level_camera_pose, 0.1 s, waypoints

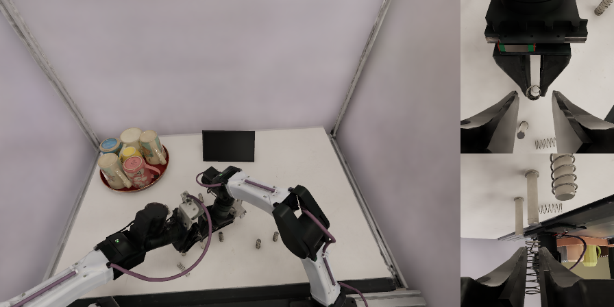R -115 770 325, -37 87 -32, 62 -3 -79, 14. L -128 718 314, 64 58 50, 62 -1 -78, 36. Camera 859, -2 75 66, 100 3 0
R471692331463587468562497421014 L468680328564558550562499422036

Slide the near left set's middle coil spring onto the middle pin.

R471692331463587468563498422000 L468678329565556552563498422037
